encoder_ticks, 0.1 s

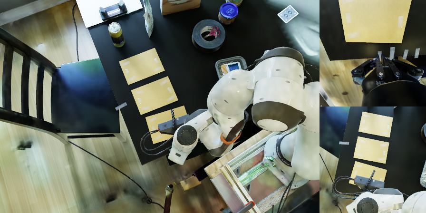R joints 26 31 17 -144 -54 169 -73, 248 330 13, 0 0 -100, -21 -98 0, 13. Camera 152 485 1383, 22 -12 -97, -54 -84 -1
2338,2395,2246,404,1437,3973,1220,13

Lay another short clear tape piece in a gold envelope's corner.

2305,2365,2282,385,1469,3956,1196,9
